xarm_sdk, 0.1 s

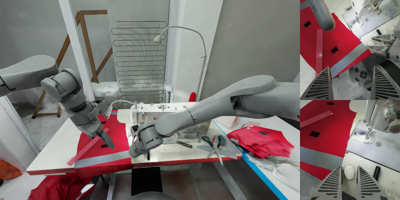R 338 93 22, 44 23 -87, 45 -89 0, 45. L 291 242 162, 18 -9 -98, -46 -89 0, 119. Base. Camera -117 26 630, 87 -3 -50, -3 -100 1
right.set_servo_cartesian([338.4, 92.6, 22.3, -179.9, -30.0, 27.0])
right.set_gripper_position(321)
left.set_servo_cartesian([291.5, 241.7, 162.5, -179.8, -11.8, -27.3])
left.set_gripper_position(842)
base.move(0.0, 0.0, 0.0)

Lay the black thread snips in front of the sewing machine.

right.set_servo_cartesian([330.9, 88.8, 31.3, -180.0, -29.5, 26.9])
right.set_gripper_position(328)
left.set_servo_cartesian([291.3, 241.6, 162.5, -179.8, -11.8, -27.3])
base.move(-0.1, 0.0, 0.0)
